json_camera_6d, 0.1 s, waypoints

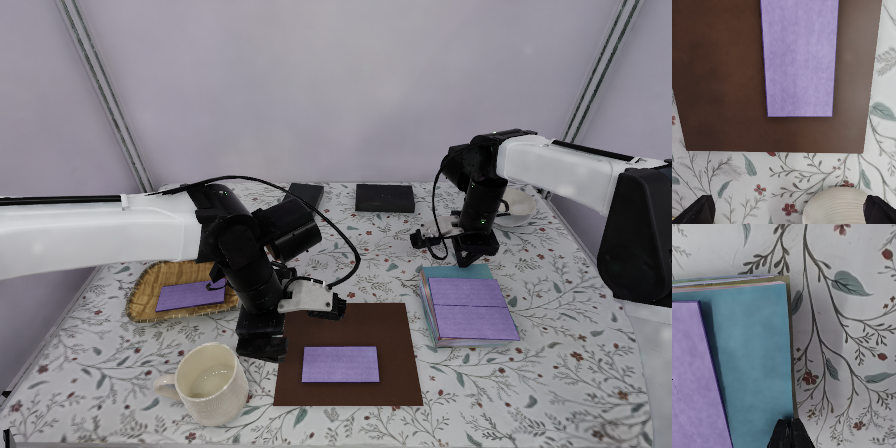R 252 75 689, 1 77 63, 6 -63 77, 0. L -86 169 549, 16 72 68, -2 69 -73, 84. Camera 578, -1 -77 -64
{"right": {"position": [0.252, 0.075, 0.689], "rotation": [-0.998, -0.029, 0.051, 0.058, -0.634, 0.771], "gripper": 0.000}, "left": {"position": [-0.086, 0.169, 0.549], "rotation": [0.986, -0.104, -0.130, -0.024, 0.688, -0.725], "gripper": 0.084}}

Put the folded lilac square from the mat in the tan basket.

{"right": {"position": [0.252, 0.074, 0.689], "rotation": [-0.999, -0.024, 0.046, 0.051, -0.637, 0.770], "gripper": 0.000}, "left": {"position": [-0.047, 0.175, 0.550], "rotation": [0.991, -0.097, -0.094, -0.001, 0.694, -0.720], "gripper": 0.085}}
